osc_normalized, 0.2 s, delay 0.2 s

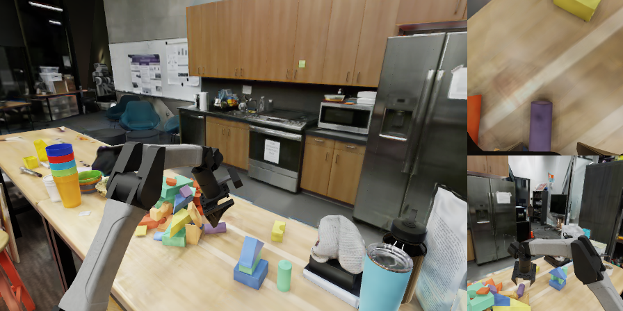R 500 15 73, 31 -26 -91, -77 -63 -8, 67. Camera -136 -382 556, 85 42 -33, 45 -89 1

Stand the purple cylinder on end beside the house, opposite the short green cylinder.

[-0.007, -0.001, -0.001, 0.001, 0.004, -0.005, -0.81]
